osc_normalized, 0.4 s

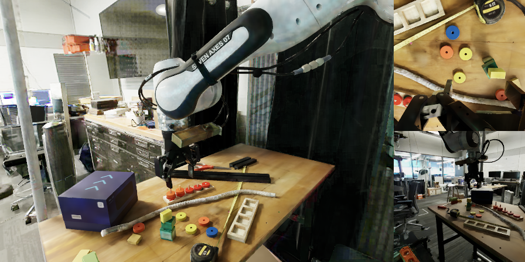R 545 120 174, -2 -5 -100, 2 100 -5, 73. Camera 93 461 471, 71 -65 -25, -68 -73 -5

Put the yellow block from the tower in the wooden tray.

[0.125, 0.121, -0.109, 0.020, -0.018, -0.021, -0.83]
